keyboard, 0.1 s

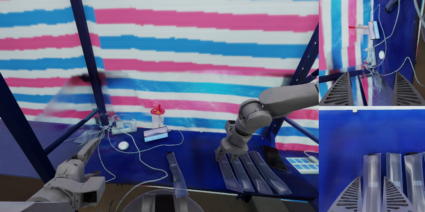R 330 543 463, 3 97 25, 99 0 -11, 59. L -235 391 348, 0 38 93, -3 93 -38, 119. Base. Camera 565, 0 45 89, 100 0 0

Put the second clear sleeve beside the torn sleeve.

R> f1
